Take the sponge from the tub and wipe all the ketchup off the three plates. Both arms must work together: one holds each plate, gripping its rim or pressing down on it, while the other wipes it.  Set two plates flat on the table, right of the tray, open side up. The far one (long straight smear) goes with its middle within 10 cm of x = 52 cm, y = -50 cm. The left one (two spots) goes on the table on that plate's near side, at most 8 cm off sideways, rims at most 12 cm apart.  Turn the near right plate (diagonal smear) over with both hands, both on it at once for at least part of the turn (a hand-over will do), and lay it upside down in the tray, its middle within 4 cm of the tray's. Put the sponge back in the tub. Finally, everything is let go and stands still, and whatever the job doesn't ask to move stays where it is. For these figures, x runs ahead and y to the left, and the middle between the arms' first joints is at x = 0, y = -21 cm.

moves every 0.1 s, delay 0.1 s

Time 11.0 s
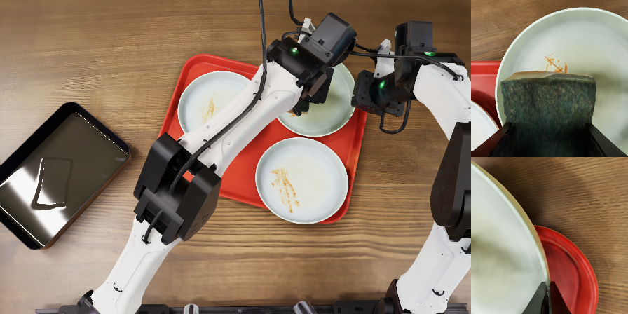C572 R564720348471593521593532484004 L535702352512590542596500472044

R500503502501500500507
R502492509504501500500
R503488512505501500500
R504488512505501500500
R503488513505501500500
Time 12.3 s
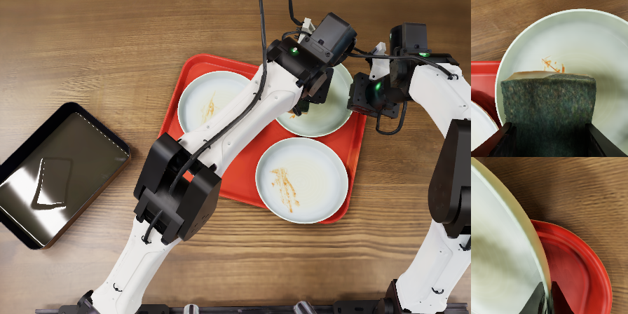C572 R562721348469593520593534484004 L535702352512590542596500472044

R506502499500501497500
R505502499500501497500
R505502498
R505502498
R505502498
R504502497
R504502497
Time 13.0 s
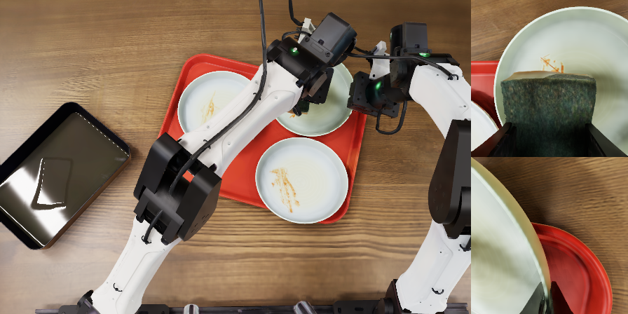C572 R562721348469593521593534484004 L535702352513590542596500472044

R503503497
R503503498
R503503498
R503503498
R502503498
R502503498
R502503498
R502503498
R502503498
R502503498
R502503498
R502503499 L501511505501501499490
R502503498 L502522511501501498490
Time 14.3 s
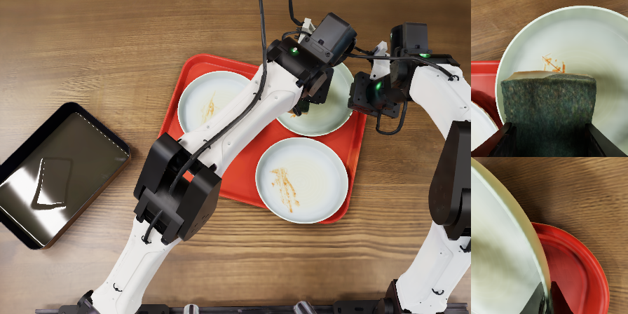C572 R563721348470593521593533483004 L535702352513590542596500472044

R501503499 L503534514501501498490
R501503499 L502542515
R501503498 L498545511
R502503498 L497542508499500501490
R502503498 L504525513
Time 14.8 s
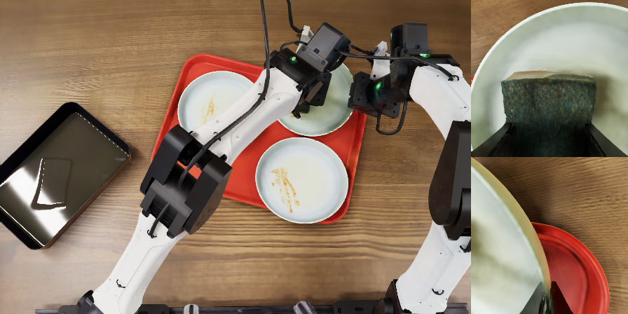C572 R563721348470593521593533483004 L537713356516589543596497471044

R501503498 L510511519
R501503498 L513506514
R502503498 L513508505
R502503498 L506512489
R501503498 L501514479
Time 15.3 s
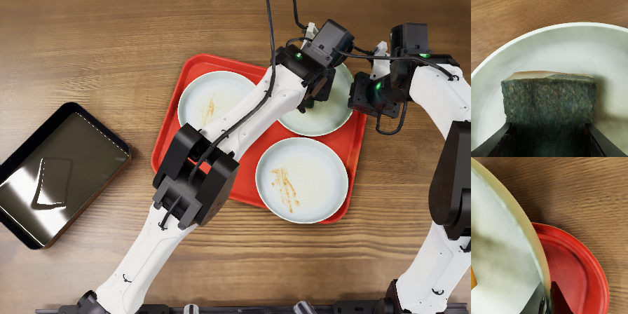C572 R563721348470593521593533483004 L541716361516588544595497470044

R501503498 L494515473
R501503499 L488516470497499501490
R501503498 L486514483496499501490
R501503498 L485511497496499502490
R501503498 L493508512496499501490
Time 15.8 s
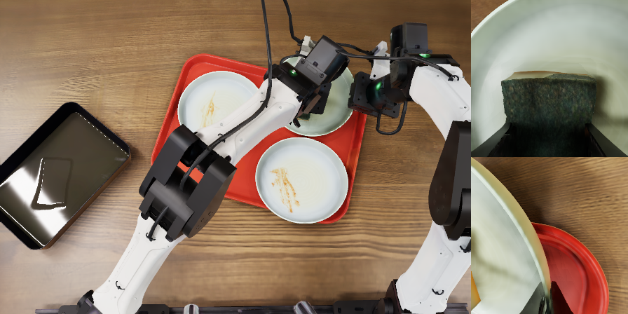C572 R563721348470593521593533483004 L538718355517587546595497470044

R502503498 L499505521497499501490
R501503498 L507504524
R501503498 L512505520
R501503498 L511509504
R501503498 L509511490
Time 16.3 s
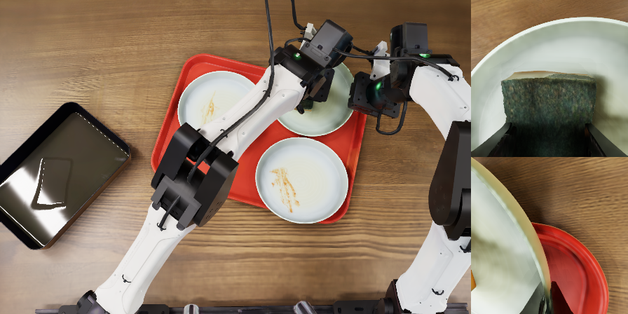C572 R563721348471593521593533483004 L540716360516589543596497471044

R501503498 L500514479
R501503498 L494514470
R501503498 L489514473497499502490
R501503498 L485514481496499502490
R501503498 L488511499497499501490
